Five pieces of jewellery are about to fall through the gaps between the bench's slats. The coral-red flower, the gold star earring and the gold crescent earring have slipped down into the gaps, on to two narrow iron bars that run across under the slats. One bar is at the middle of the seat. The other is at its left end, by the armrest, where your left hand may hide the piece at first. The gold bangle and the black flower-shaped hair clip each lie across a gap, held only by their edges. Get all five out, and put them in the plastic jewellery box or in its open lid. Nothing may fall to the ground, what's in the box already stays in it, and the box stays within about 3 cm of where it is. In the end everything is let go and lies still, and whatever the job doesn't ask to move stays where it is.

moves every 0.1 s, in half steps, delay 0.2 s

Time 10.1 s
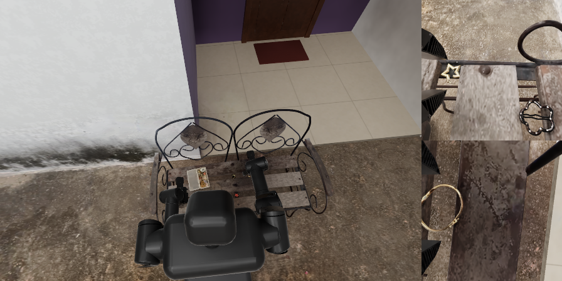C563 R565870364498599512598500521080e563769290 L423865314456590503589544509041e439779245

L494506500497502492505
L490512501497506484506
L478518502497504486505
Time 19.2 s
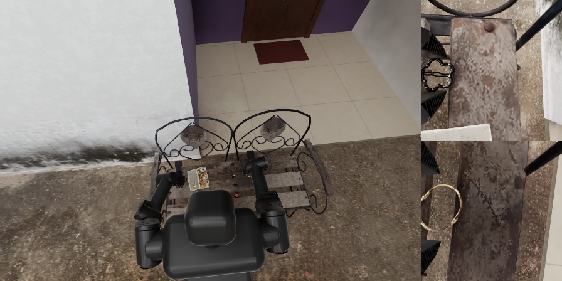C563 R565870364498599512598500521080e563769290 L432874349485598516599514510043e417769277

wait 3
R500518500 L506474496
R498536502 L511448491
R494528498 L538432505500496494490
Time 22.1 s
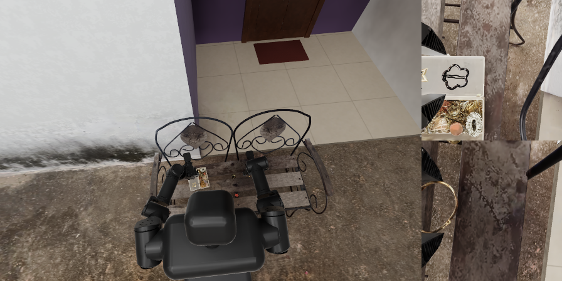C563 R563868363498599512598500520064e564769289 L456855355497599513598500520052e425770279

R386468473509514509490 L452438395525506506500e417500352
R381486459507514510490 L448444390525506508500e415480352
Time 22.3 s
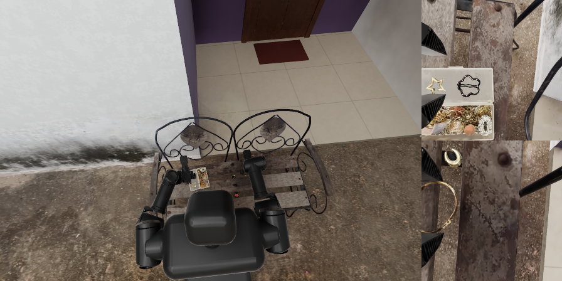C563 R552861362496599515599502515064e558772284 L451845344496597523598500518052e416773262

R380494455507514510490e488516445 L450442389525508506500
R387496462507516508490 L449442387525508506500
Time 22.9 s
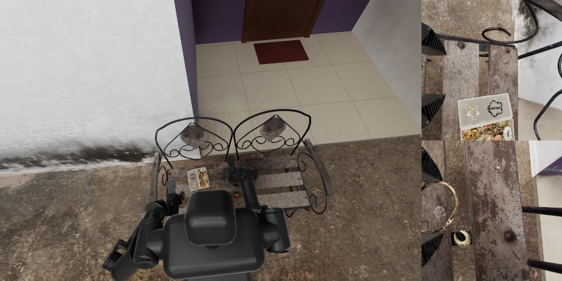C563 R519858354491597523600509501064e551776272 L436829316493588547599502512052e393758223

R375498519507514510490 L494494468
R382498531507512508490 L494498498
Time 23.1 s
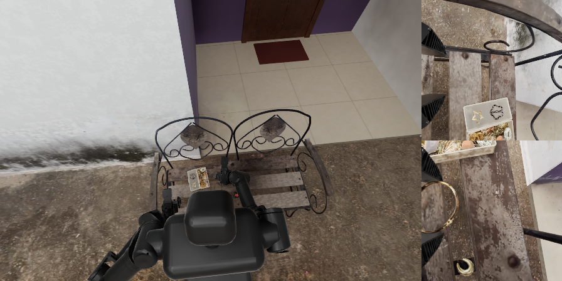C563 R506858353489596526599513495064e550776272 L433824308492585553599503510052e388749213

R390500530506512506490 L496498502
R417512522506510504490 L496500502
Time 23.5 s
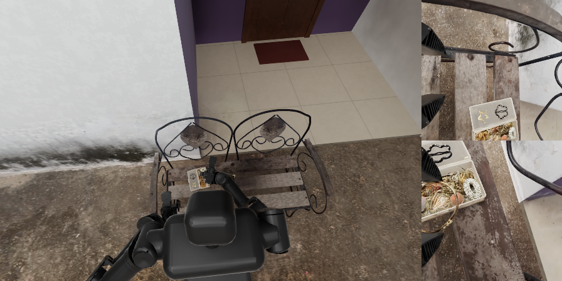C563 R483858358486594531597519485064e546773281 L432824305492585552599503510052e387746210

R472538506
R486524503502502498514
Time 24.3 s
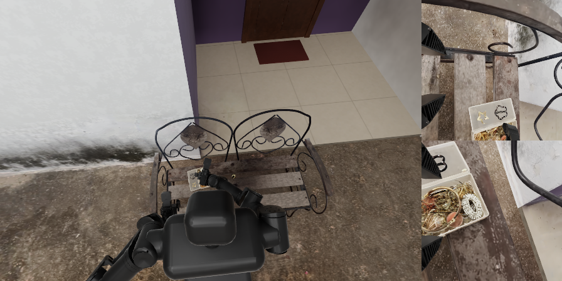C563 R476865359486593534596521483072e543769291 L432824306492585553599503510052e387746210

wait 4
R516464501
R536428499
R577440504494492494474
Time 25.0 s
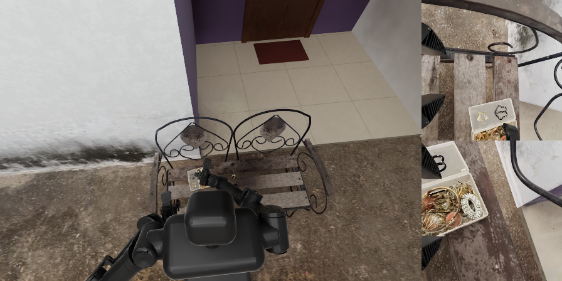C563 R476863359486593534596520483072e546770290 L432824306492585553599503510052e387746210

R600470502487482489474e588484527
R623492509487480485479e583472538
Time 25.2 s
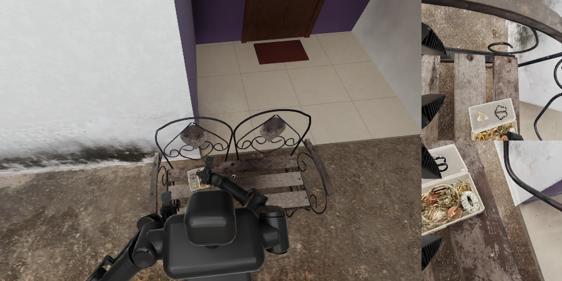C563 R481858359487594533597520484069e551770290 L432824306492585553599503510052e387746210

R623496513487478485492
R621502505485480485500
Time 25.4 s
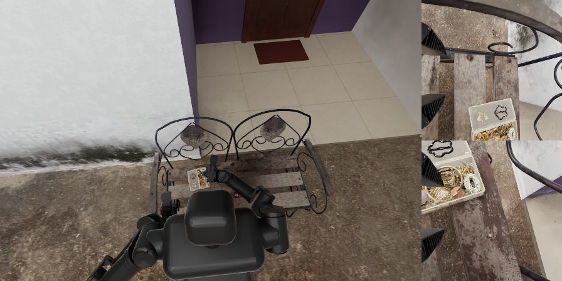C563 R492856359488596527598515489051e559769292 L432824306492585553599503510052e387746210

R623502509487480485500
R623514507487480485500
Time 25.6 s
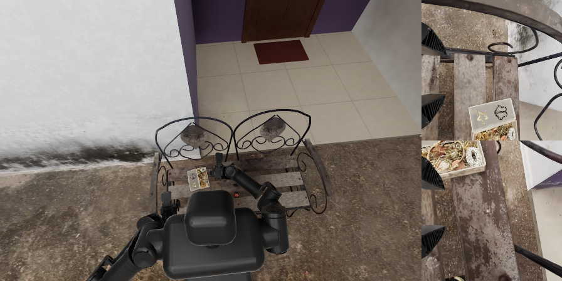C563 R504856359491598520600509497046e566765295 L432824306492585553599503510052e387746210

R621524507487482485500
R605544506491490491500
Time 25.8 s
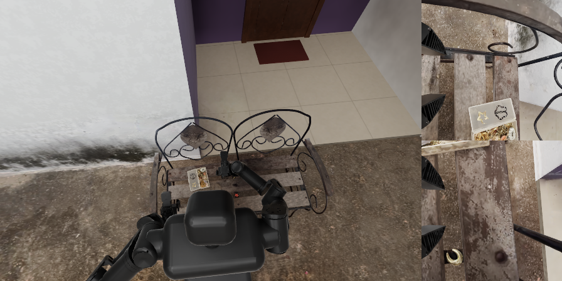C563 R515857359495599515600505504046e571762298 L432824306492585553599503510052e387746210

R589560505
R552540498e502504494
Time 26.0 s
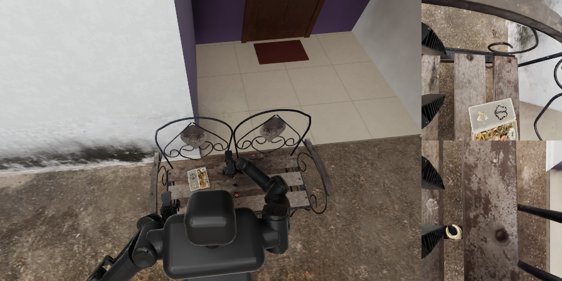C563 R526860360498599511600501510046e574760301 L432824306492585553599503510052e387746210

R522512498e499506492
hold
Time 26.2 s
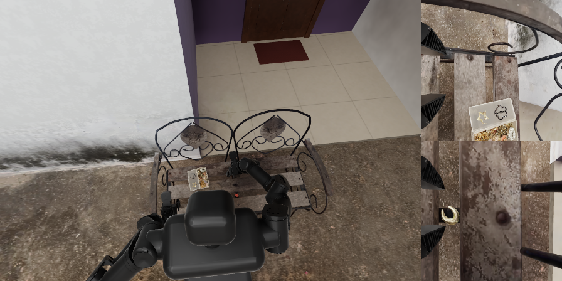C563 R534866360499599510599500511046e575759302 L432824306492585553599503510052e387746210

hold
hold
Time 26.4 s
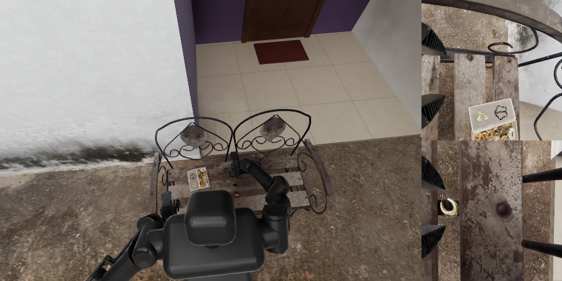C563 R535866360499599510599500510046e574759301 L432824306492585553599503510052e387746210

hold
R500514500500500500505
R500530502500500500505
R502536504
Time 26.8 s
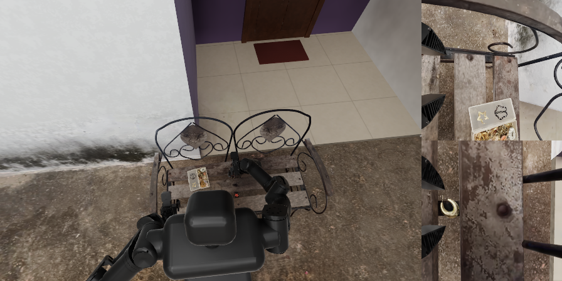C563 R535867360499599510599500510047e574759301 L432824306492585553599503510052e387746210

R503534508
R503534508
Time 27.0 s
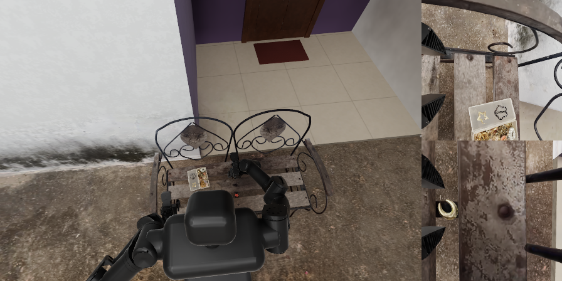C563 R535870360499600510599500510050e572760302 L432824306492585553599503510052e387746210

R502534506
R504520504502500498460
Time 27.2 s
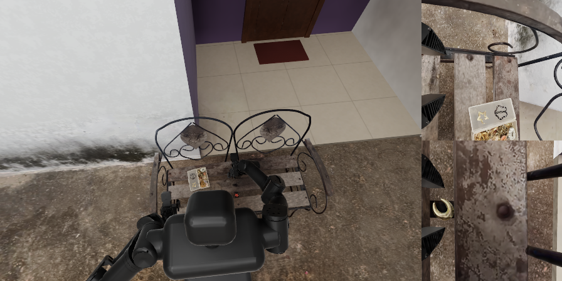C563 R534874360498600510599501510051e569760303 L432824306492585553599503510052e387746210

R504506504502500498460
R504500504500500500460
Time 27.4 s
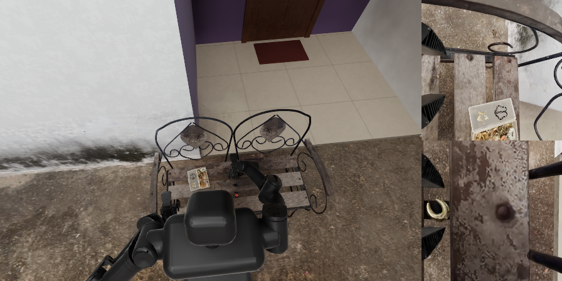C563 R534877360499599510599500510047e566760304 L432824306492585553599503510052e387746210

R502500502500500500470
R502500502500500500470
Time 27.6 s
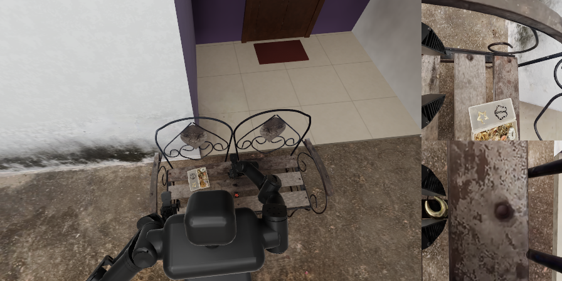C563 R535877361499599510599500510030e565760304 L432824306492585553599503510052e387746210

R502500500500500500470
hold
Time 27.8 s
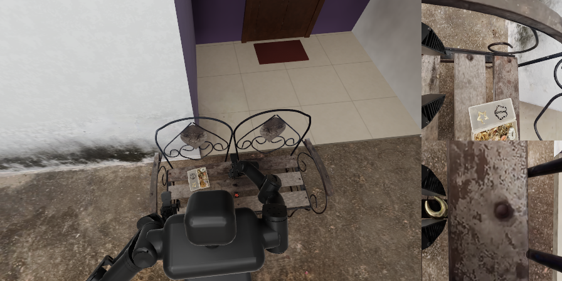C563 R535877361499599510599500510030e566760304 L432824306492585553599503510052e387746210

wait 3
R502474498
R502448496
R484436497502500502490
R462436497504498504490
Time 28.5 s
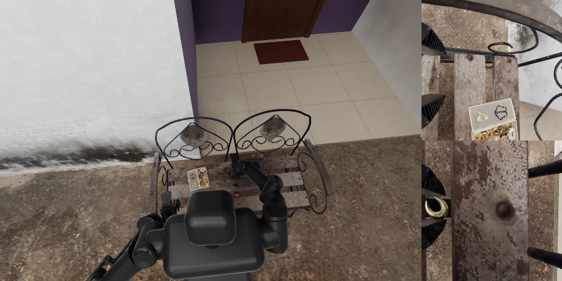C563 R535874360499600510599500510030e568760303 L432824306492585553599503510052e387746210

R425438488507496508490
R400438483509494509490
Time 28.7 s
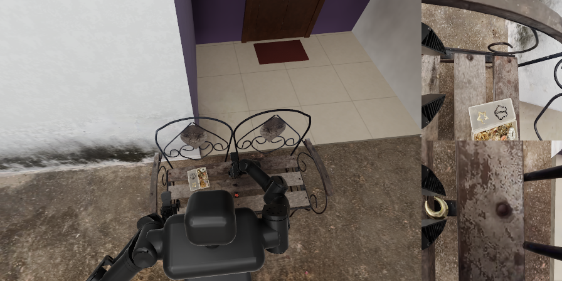C563 R534868360499599511599500510030e573760301 L432824306492585553599503510052e387746210

R383460461509494511490
R378480445509494509490
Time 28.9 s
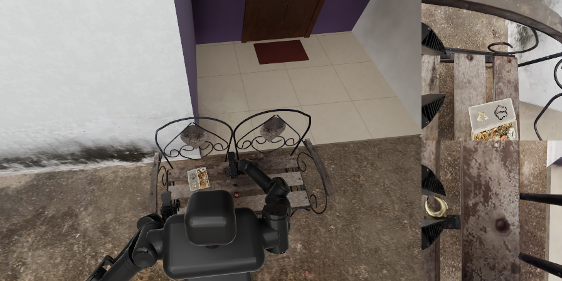C563 R526861359497599513599501512030e574761299 L432824306492585553599503510052e387746210

R372494453507494510490e447538464
R366496480509492511490e430528481
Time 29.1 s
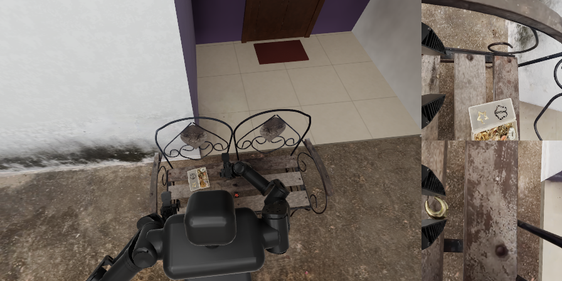C563 R512858353493598517599504514030e571765295 L432824306492585553599503510052e387746210

R373494520511494513490
R385498543511494511490
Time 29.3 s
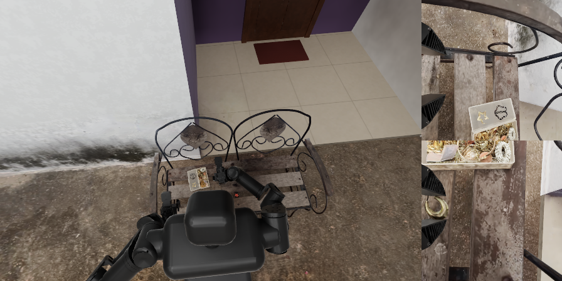C563 R498857351489597520598508517030e565767293 L432824306492585553599503510052e387746210

R411506545509496507490
R434518531506496506490
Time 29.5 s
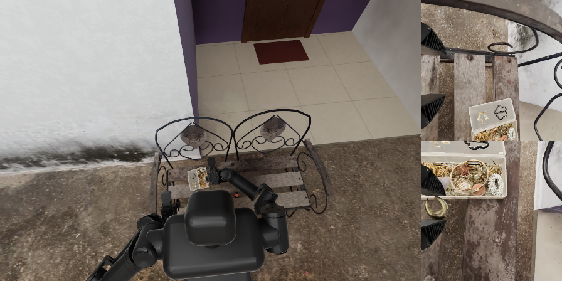C563 R489858353485596523598511519030e559768294 L432824306492585553599503510052e387746210

R461534515
R468538506504498502490
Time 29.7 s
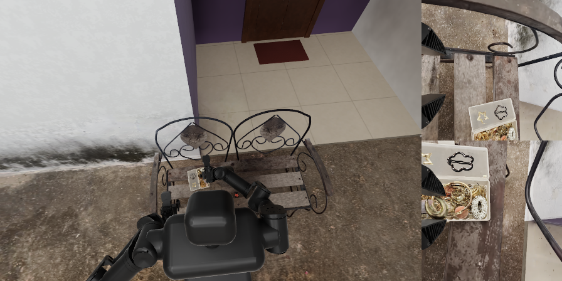C563 R480858357482595525597513521030e552766297 L432824306492585553599503510052e387746210

R484524503502500500514
R496510500500500500511e493494509
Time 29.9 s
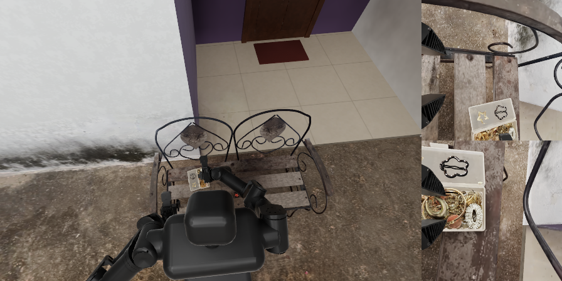C563 R476862359480594527597514522030e547765298 L432824306492585553599503510052e387746210

R498498506500500500509
R502498504
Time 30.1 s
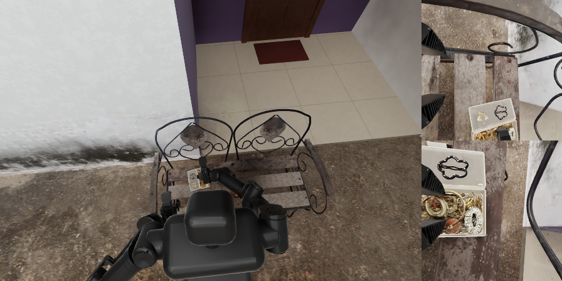C563 R475864358480594527597514522034e545765298 L432824306492585553599503510052e387746210

hold
hold
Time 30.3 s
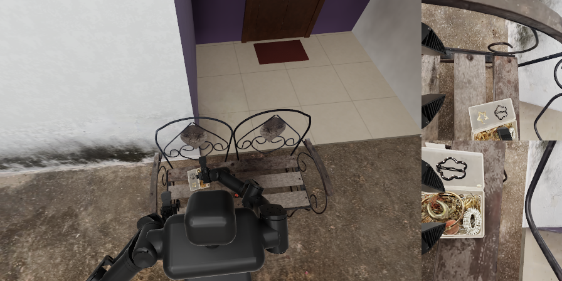C563 R475864359480594527596514522039e545764299 L432824306492585553599503510052e387746210

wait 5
R525462488
R548422474
R583444456496504496500
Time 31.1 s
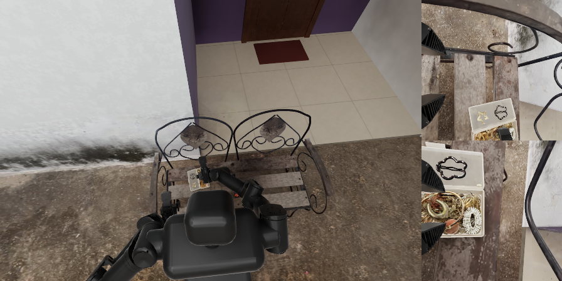C563 R476863358481594527597513522039e547765299 L432824306492585553599503510052e387746210

R598478436489506493500
R617504427487506489500
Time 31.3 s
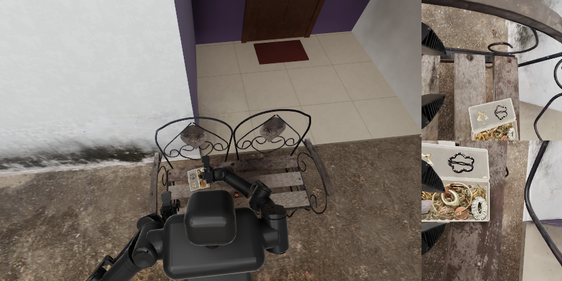C563 R483855356482595526597512521039e557766296 L432824306492585553599503510052e387746210

R617506431487506491500
R619508431487508491500
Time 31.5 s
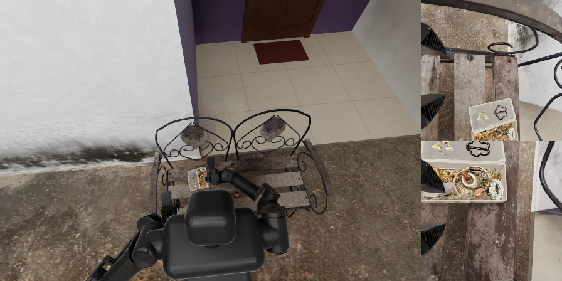C563 R497854347487597522598509518039e568768290 L432824306492585553599503510052e387746210

R619508431489508489500
R617516429489506489500
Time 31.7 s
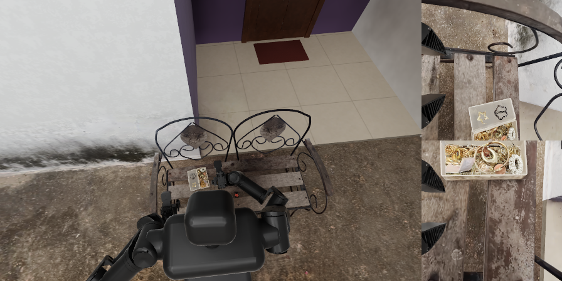C563 R510855341491598518599506515039e577767286 L432824306492585553599503510052e387746210

R615522431487506489500
R602546440491506493500
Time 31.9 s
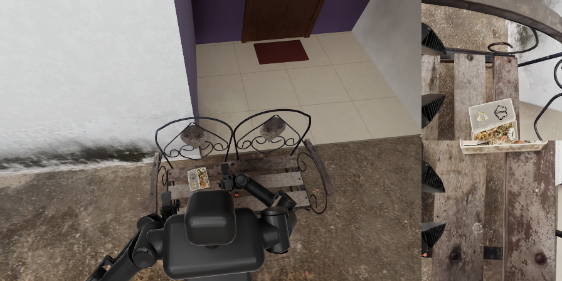C563 R522856334496599514599502513039e585765281 L432824306492585553599503510052e387746210

R586566449e535492453
R548548466e516500469
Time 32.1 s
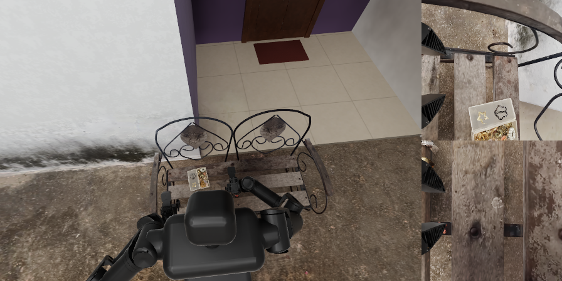C563 R530859329498599511599500511039e590764278 L432824306492585553599503510052e387746210

R519518483
hold
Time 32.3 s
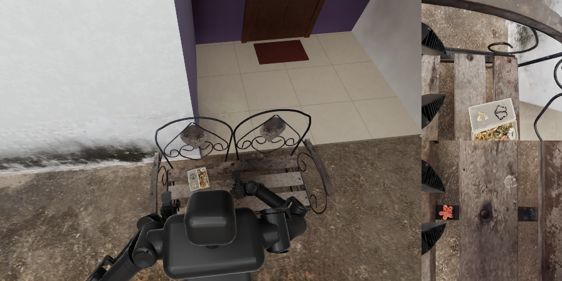C563 R539866324500599510599499510039e593763274 L432824306492585553599503510052e387746210

hold
hold
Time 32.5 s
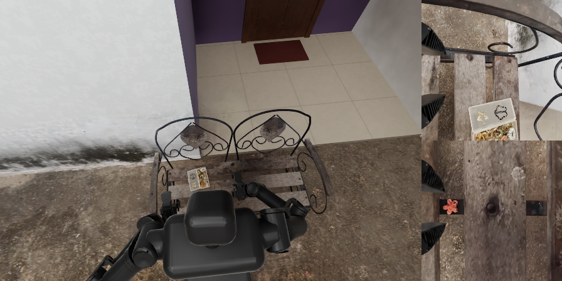C563 R539866324500599510599499510039e593763273 L432824306492585553599503510052e387746210

R498514502
R498530504
R496536502
R496536502
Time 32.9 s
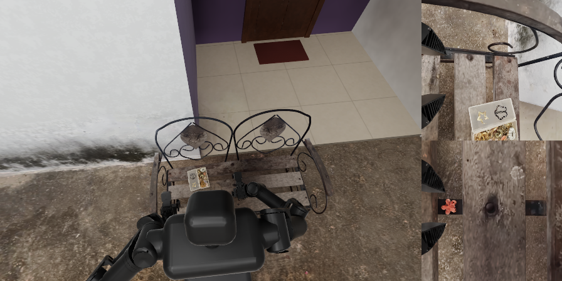C563 R539867325499599511600500510039e593764273 L432824306492585553599503510052e387746210

R498536502
R498534502
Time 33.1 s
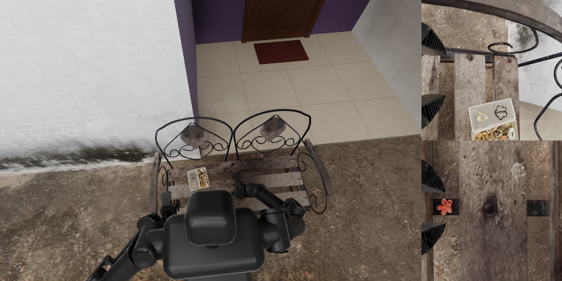C563 R539871325499599511600500510039e591765274 L432824306492585553599503510052e387746210

R498520500500500500460
R498508500500500500460
